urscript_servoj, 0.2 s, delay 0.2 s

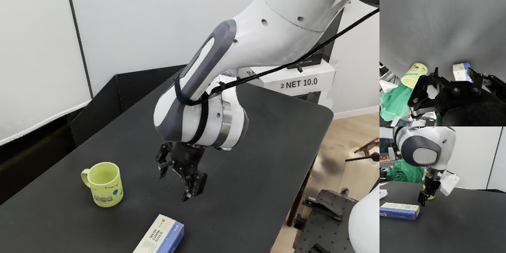R joints -45 19 33 -143 34 164 -124, 486 -70 89, 20 28 -94, -96 24 -13, 88. Camera 147 381 751, 42 -66 -63, -85 -53 0
servoj([-0.7919, 0.3391, 0.5751, -2.4930, 0.5954, 2.8655, -2.1724])
rq_move(0)

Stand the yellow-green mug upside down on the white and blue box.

servoj([-1.0805, 0.5684, 0.7744, -2.3185, 0.8875, 2.7447, -2.4328])
rq_move(1)
